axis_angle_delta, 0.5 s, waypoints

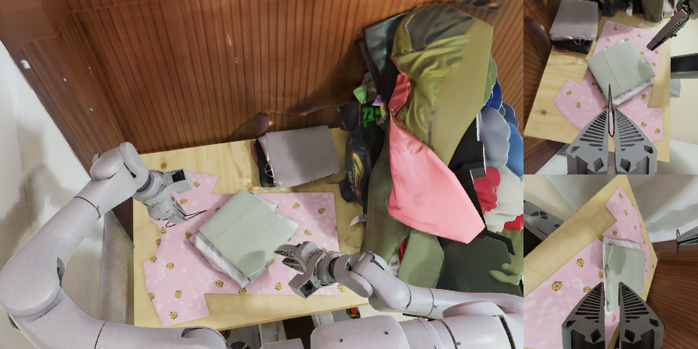R 362 24 98, 50 43 -75, 58 48 66, 33. L 483 287 185, 4 -25 -97, -99 -16 0, 10. Camera -90 151 1303, 52 -8 -85, -16 -99 -1

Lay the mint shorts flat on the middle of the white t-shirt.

right position: -1.1 -6.3 5.1; rotation: 0.30 -0.58 -0.75 10.8
left position: -0.2 -7.3 -2.1; rotation: 0.99 0.14 -0.08 2.8; gripper: 0.5
